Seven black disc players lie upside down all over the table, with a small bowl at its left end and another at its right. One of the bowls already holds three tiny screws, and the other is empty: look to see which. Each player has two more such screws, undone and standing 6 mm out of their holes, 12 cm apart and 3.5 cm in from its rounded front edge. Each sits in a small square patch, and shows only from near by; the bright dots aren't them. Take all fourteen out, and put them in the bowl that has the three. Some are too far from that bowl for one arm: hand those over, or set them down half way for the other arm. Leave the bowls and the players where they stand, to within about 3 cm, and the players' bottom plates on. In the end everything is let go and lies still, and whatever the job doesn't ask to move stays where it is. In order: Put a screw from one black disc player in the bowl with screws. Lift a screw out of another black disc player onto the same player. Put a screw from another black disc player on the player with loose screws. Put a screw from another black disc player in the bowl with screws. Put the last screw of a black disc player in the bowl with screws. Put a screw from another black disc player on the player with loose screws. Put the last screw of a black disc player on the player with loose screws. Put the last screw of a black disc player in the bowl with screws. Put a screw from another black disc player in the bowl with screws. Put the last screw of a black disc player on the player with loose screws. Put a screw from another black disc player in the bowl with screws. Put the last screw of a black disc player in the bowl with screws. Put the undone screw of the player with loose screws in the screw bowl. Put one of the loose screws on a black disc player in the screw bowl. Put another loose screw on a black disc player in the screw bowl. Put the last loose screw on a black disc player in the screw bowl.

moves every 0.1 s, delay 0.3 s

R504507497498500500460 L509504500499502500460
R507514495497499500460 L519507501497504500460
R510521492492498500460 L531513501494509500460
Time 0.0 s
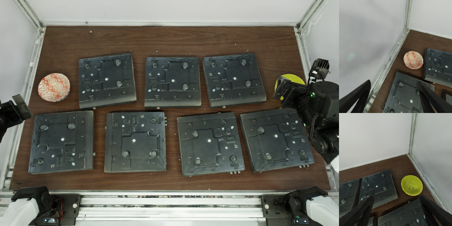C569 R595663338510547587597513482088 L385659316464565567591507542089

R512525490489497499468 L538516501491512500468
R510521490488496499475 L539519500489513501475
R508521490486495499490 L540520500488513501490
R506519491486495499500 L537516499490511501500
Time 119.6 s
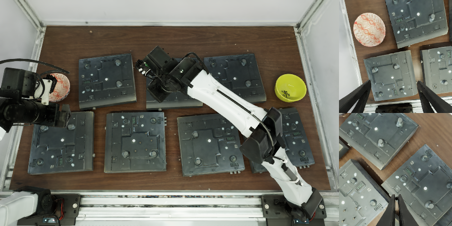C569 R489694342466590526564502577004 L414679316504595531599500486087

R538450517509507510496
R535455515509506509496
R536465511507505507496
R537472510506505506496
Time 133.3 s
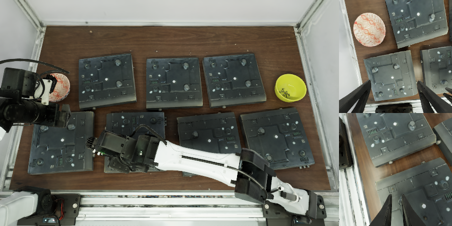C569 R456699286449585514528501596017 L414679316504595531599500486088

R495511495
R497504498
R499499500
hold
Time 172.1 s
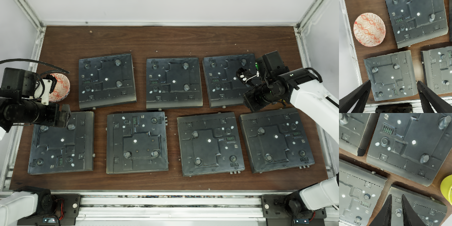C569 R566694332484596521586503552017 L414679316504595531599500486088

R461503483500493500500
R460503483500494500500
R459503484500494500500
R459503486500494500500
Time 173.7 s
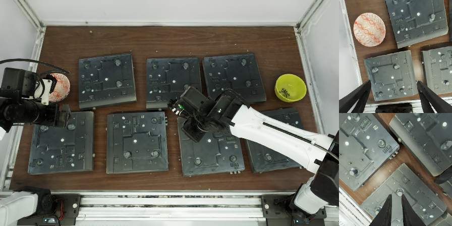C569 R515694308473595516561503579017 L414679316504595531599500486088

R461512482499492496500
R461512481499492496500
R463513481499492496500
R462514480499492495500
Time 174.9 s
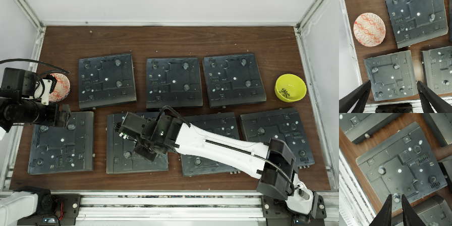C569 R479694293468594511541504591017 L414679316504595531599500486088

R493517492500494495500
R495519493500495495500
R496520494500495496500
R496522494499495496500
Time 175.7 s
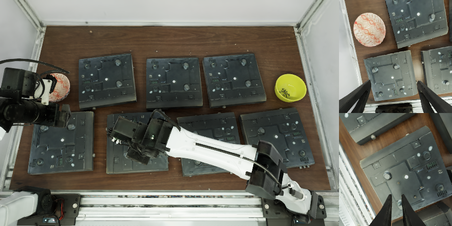C569 R475697291469595509536503593017 L414679316504595531599500486088

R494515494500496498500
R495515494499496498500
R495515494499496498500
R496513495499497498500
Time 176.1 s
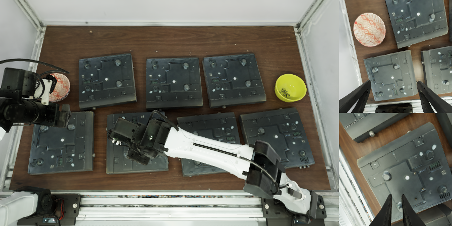C569 R475699291470595509535502594017 L414679316504595531599500486088

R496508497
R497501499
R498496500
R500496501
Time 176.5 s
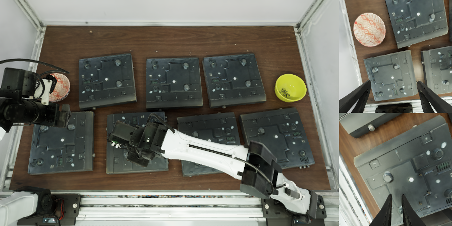C569 R475703290472596508532502595017 L414679316504595531599500486088

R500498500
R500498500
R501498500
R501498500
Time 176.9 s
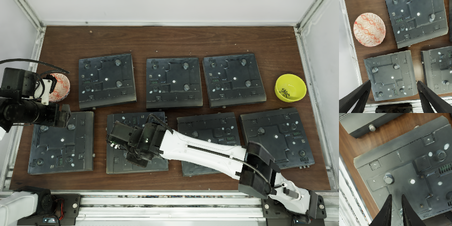C569 R474703289472596508531502595017 L414679316504595531599500486088

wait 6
R499493507501504502500
R497488514502508504500
R495487524503511505500
R492487531503512506500
R493489530503511506500
R495498531503511504500
R498509527503510501500
R496511524503509501500
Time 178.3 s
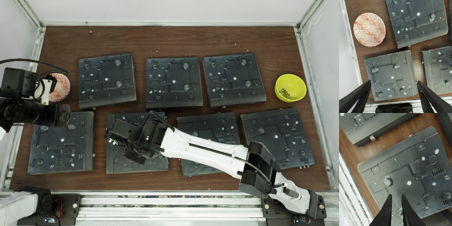C569 R471699292467594510536503593017 L414679316504595531599500486088

R496511523503509501500
R497511521503508501500
R497511520503508501500
R497513519503509502500
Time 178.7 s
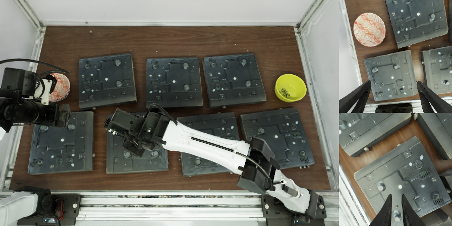C569 R470698298465593513542503591017 L414679316504595531599500486088

R497515518503509502500
R498517518503510502500
R501518516503509500500
R502516514502507500500
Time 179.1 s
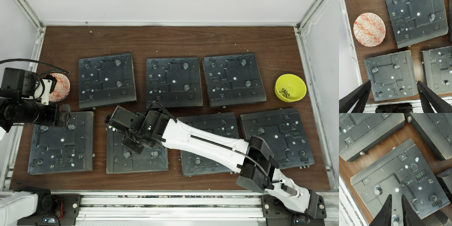C569 R469698301463592515546503589017 L414679316504595531599500486088

R501513513502506499500
R502512512502505499500
R503511511502504499500
R503511511502504499500
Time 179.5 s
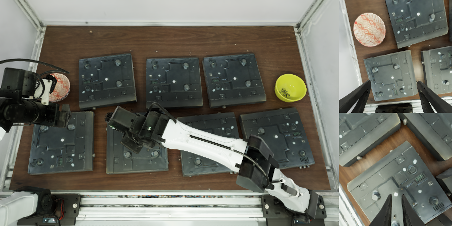C569 R468700302462591518550504587017 L414679316504595531599500486088

R503512510502504498500
R503510509502504498500
R502509506501503498500
R501507503
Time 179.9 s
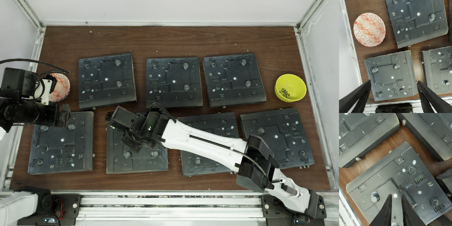C569 R468700303462591519551503586017 L414679316504595531599500486088

R500503501
hold
R499497500
R499497499
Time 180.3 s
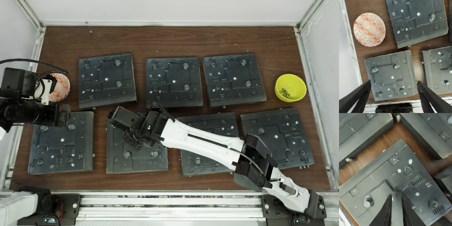C569 R469703305465591521553501585017 L414679316504595531599500486088

R499497500
R499497499
R499497500
R499497500
R500497499
R500499499
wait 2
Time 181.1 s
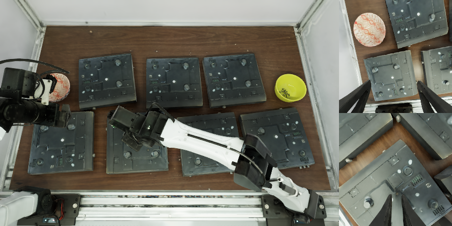C569 R469703305464591521554501584017 L414679316504595531599500486088

R502505499
R503508500
R503511500
R503512500
R502510501
R500509501
R500510501
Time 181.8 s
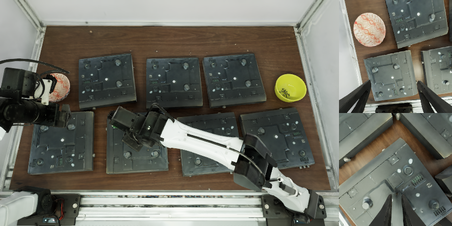C569 R469704305465591521554501584017 L414679316504595531599500486088

R499508501
R499505500
R499503501
R500503500
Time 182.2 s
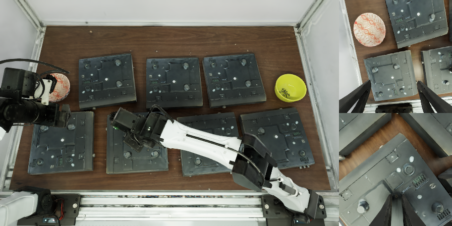C569 R470707305466592521554501584017 L414679316504595531599500486088

R501503500
R501503500
hold
R502502499
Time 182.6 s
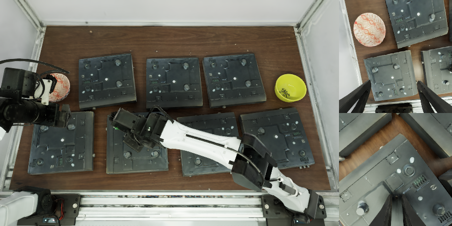C569 R469707305465591521554501584017 L414679316504595531599500486088

R503502499
R503502498
R503502498
R503502498
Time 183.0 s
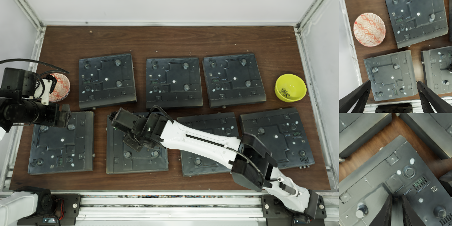C569 R469708306464591522554501584017 L414679316504595531599500486088

R503502498
R503502498
R503501499499499499483
R502499499499499499483
R502499500500500499492
R503499501
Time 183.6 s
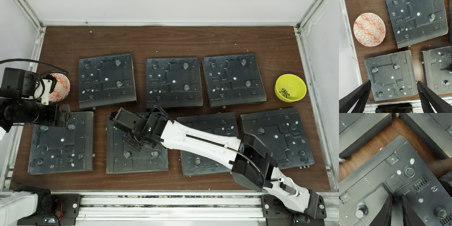C569 R469708306463590521554502584012 L414679316504595531599500486088

R503499501
R503499501
R503500501
R503499501
R503500501
R503500501
R503500501
R502499501
R502500501
R502499501
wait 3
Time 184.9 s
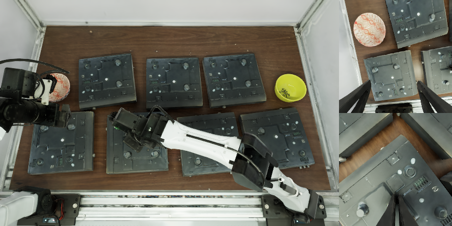C569 R469708305463591521553502585004 L414679316504595531599500486088

hold
hold
R499487500
R499475500
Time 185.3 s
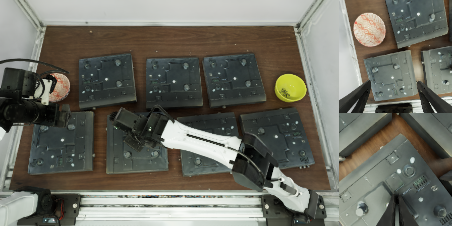C569 R469708306464591521553502585004 L414679316504595531599500486088

R497467501
R490460502502499504496
R488464502502499505496
R488472501501499505496
R498483503501500504496
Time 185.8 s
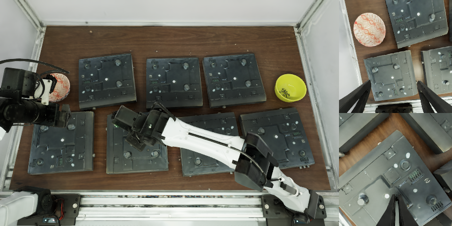C569 R472703305468593520554500584004 L414679316504595531599500486088

R508491506500501503496
R520494510500503503496
R525483514501505507496
R523469518503506512496
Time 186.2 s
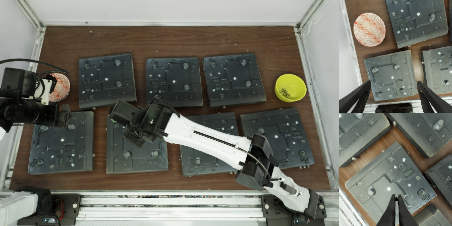C569 R475697306471594519554500584004 L414679316504595531599500486088

R517463520505506515496
R511467519505505515496
R512476517504505514496
R515483516504505512496
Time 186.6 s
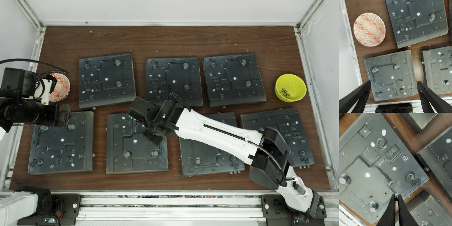C569 R490700309479596518560498580004 L414679316504595531599500486088

R515485516503504511496
R515481518504504512496
R515479519504504513496
R515481517504504512496
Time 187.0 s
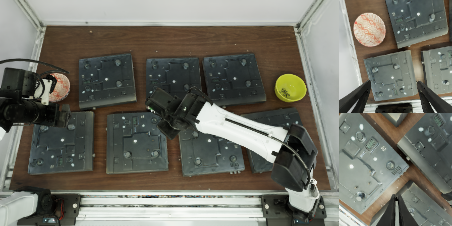C569 R502698313480596520566498575004 L414679316504595531599500486088

R516481517504504512496
R516483518504504512496
R515485517504503511496
R517484518504504511496
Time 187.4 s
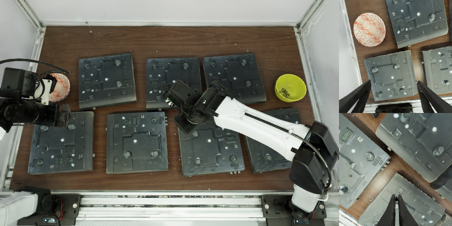C569 R514696317482596521571498570004 L414679316504595531599500486088

R518485519504503510496
R516486518504503510496
R518486519504503510496
R519487519504503509496
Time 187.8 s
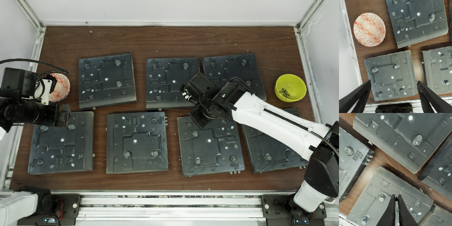C569 R527696321483596522576499565004 L414679316504595531599500486088

R518487518504503509496
R520487520505503509496
R522488519504503508496
R520489518504502508496
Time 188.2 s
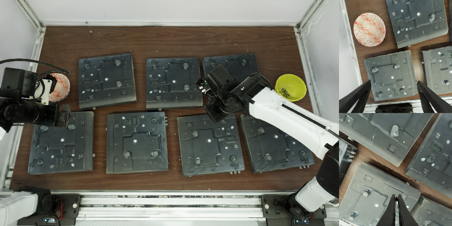C569 R541695326485596522581499558004 L414679316504595531599500486088

R521489520505502508496
R523491518504502507496
R522491518504502507496
R524491519504503506496
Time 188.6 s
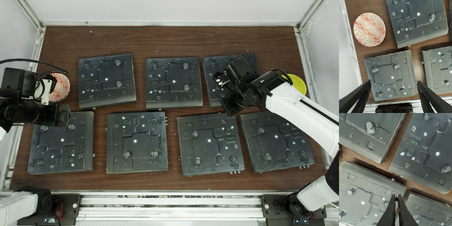C569 R551694330486596523585500553004 L414679316504595531599500486088

R525491519504502506496
R523492517504502506496
R525492518504502506496
R526492519504502506496
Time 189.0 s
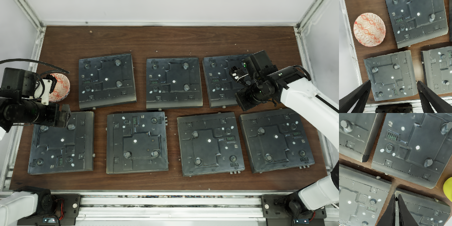C569 R564694334488597523589501546004 L414679316504595531599500486088

R524491519505502505496
R525491521505502505496
R525490524505502505496
R524490525506502505496
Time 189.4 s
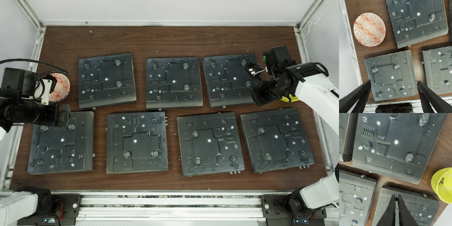C569 R577694337489597522592501540004 L414679316504595531599500486088

R526491528506502505496
R527495528505502504496
R525498528504502504496
R527500529504502504496
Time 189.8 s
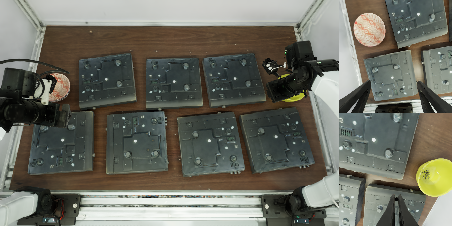C569 R589693340491597522594501534004 L414679316504595531599500486088

R528501529504502504496
R526501528505502504496
R525510528505503503496
R521517527505503503496
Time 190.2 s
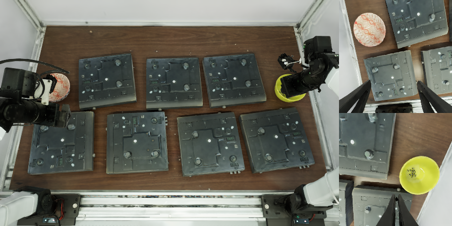C569 R601693344493597521596501527004 L414679316504595531599500486088

R517522528505502503496
R509515528507501503496
R503514528509501502496
R499512527510501502496
